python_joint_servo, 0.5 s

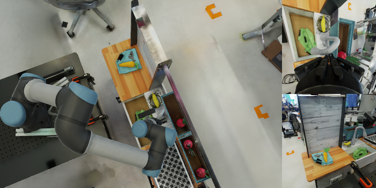R joints -218 -37 63 43 73 53, 664 -262 195, 45 1 -89, 89 3 45, 1. Camera 533 -297 1481, 6 17 -98, 94 -33 0
arm.servo_j([-3.809, -0.642, 1.098, 0.748, 1.274, 0.926])
arm.gripper.move(0.001)

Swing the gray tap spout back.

arm.servo_j([-3.804, -0.719, 1.237, 0.679, 1.275, 0.932])
arm.gripper.move(0.000)
